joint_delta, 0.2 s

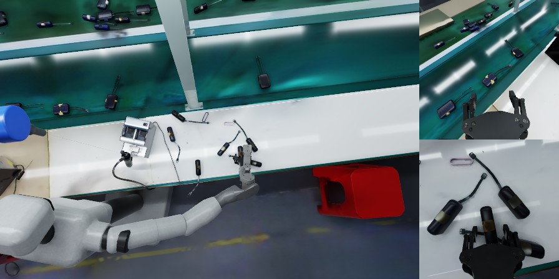R joints 24 54 7 -30 -4 18 60, 419 -679 24, 57 8 -82, 15 -99 1, 59. L joints 24 44 -56 -119 -14 58 -69, 368 430 277, 75 -30 -59, -40 -92 -4, 72. Camera 278 -523 1412, 14 2 -99, 16 -99 0

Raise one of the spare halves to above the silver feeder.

R524493488528494487498458
